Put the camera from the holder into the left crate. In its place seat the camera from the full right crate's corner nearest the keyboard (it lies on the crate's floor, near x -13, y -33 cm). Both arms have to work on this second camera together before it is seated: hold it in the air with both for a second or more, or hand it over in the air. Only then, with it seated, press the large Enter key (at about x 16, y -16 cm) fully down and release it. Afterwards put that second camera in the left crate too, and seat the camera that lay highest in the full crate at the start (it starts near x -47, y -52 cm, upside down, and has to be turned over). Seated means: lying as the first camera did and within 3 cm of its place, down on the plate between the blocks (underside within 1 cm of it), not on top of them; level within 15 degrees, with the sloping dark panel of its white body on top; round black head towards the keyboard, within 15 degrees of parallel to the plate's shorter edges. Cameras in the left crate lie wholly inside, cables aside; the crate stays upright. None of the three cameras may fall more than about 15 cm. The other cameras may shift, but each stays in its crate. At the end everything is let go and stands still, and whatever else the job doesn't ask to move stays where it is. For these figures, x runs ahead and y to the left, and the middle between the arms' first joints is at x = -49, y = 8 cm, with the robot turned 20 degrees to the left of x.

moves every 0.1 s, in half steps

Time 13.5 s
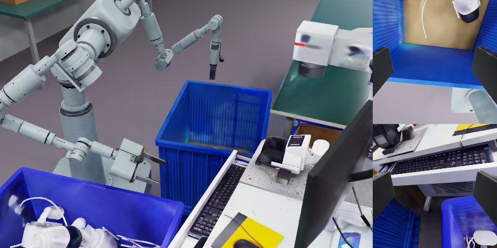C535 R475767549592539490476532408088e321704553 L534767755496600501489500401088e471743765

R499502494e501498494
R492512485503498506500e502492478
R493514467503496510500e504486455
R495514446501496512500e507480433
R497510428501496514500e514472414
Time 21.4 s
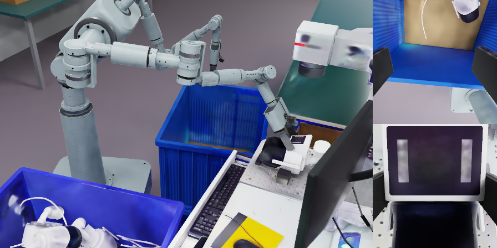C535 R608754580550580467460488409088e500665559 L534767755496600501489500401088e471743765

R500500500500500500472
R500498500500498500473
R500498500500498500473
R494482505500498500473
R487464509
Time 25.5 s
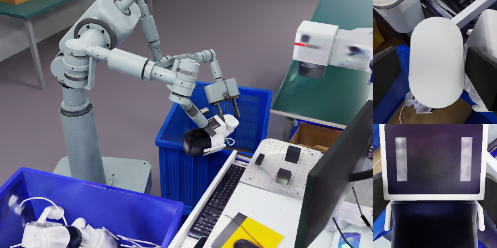C535 R525776636552582524541500409088e495672540 L551771648530581450410508458072e471743744

L512536479
L507520487500500500460
L502506498500500500460
L500502500500500500473
L500502498500500500473
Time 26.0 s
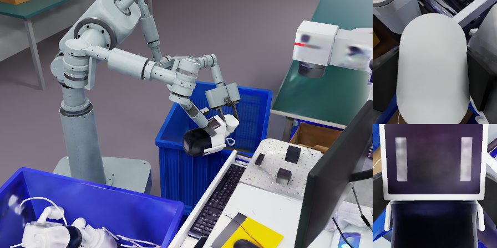C535 R525776636552582524541500409088e495672540 L552775645530581450410507458058e471743743

L502502500500500500473e509498511
Le509498513
hold
hold
hold
hold
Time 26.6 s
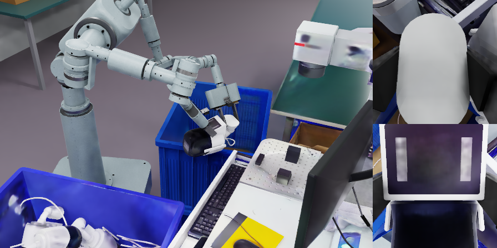C535 R526776636552582524541500409088e495672539 L552775645530581450409507458058e472742744

R500500500500500500514
hold
R498498500
hold
R492488497
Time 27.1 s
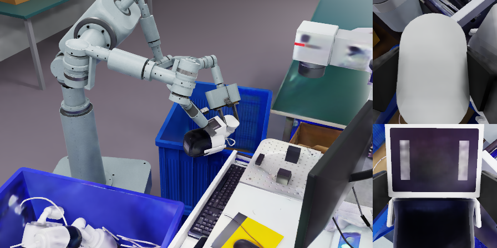C535 R525775637552582525542501409090e494671539 L552776646530582451409508459058e472742744

R485478491
R479466490
R473456487
R468470443498510502500 L503506534498490504490
R466488401496520504500 L507514568499480508490
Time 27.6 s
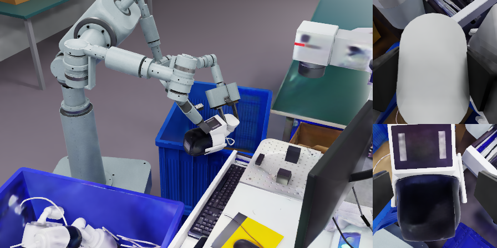C535 R518767628553582522537501407090e493666533 L553777650531582452412505453058e471743746

R465502387494522505500 L510520596499474512490
R465512389494522505500 L511524613497468514490
R467526391494524503500 L512526619497466514490
R469538393492524503500e476504460 L508528620499466514490
R465548395492522503500e476508464 L508530620499464514490
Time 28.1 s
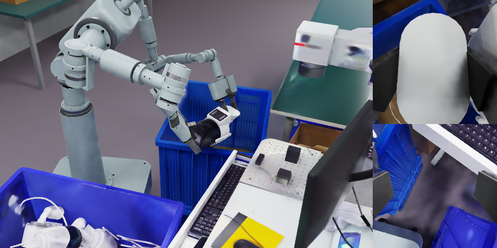C535 R510773598553585505515496401090e485666518 L556783681533586461431494428058e462748757

R468550397492522503500 L506532620499464514490
R464552399494522503500 L504538618501466512490
R462552399494522501500 L502544616503466510490
R456552400496520500500 L497554613507466509490
R452548400496520498500 L495564607509466509490
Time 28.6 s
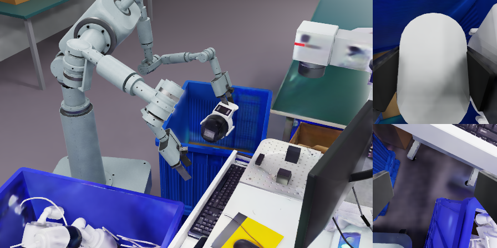C535 R500787570553584489495491401090e475673507 L557795713535590475459491409058e452752765

R446546401496520498500e458520460 L490576598511468509490
R442544405498520498500e456516458 L487584592513470509490
R436540406500518498500 L482590586515472507490
R429538409502518498500 L482594582517472506490
R419540416502516498500 L478596579517474506490
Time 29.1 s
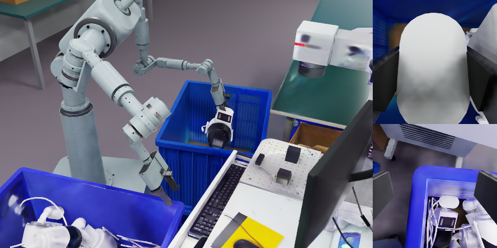C535 R484798545552583480477491403090e461679495 L553819737534594498488502401058e444754766

R414542424504514498500 L477596575517476504490
R412556440508512501500 L471598573519478504490
R411570457508510503500 L471596573519478504490
R415580472510506503500e468546497 L469596573517480504490
R418588484515504505500 L467596572516480502490
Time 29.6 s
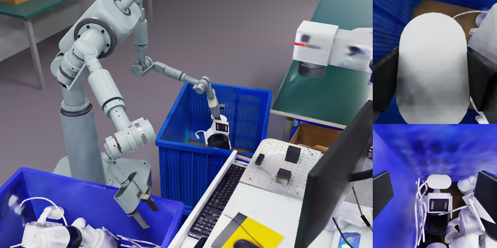C535 R464814533551584482468499405090e449687489 L547842756530594518508516402058e440754765

R423592492515500507500 L465596574516480502490
R423594496517498506500 L463594574516482502490
R426592499517498508500 L461590574514482501490
R426592501517498510500 L459588574514484501490
R436582502515496509500e443540498 L457584575512486503490
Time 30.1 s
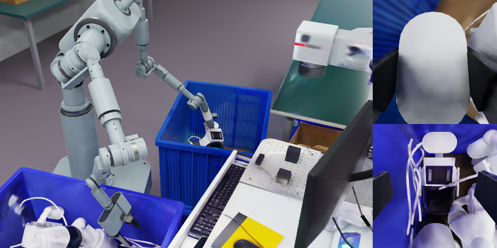C535 R444839533544590497469513406090e441700491 L537868775524590536526530408058e443754764

R442570502513496507500e435534494 L455580575510486503490
R468536497506500503500 L459566568508488501490
R491508495 L462556560506490501490
R502500500e473494489 L471540547504492500490
Re464494485 L476526537504496502490
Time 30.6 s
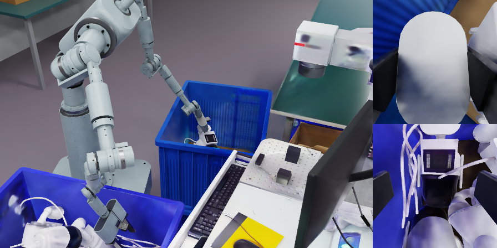C535 R438849533542591503471517406090e431704490 L526886793519587544538535414058e453751766

L482520526
L488514519500498500490
L488512517
Re469494489 L486512518502498502490
Re469496489 L493506511
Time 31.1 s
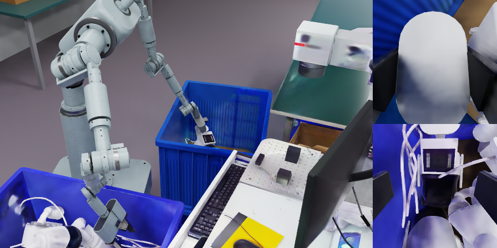C535 R438849533542591503470517406090e427704488 L523890797518587545540536416058e457750767

R498498496
hold
hold
hold
hold
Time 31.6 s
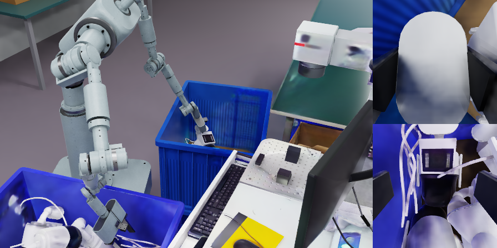C535 R438848533542591503470517406090e426703488 L523890798518587546540536416058e458749766

hold
hold
hold
R509538487506496497500 L500508500
R520574474512494497500 L500516500
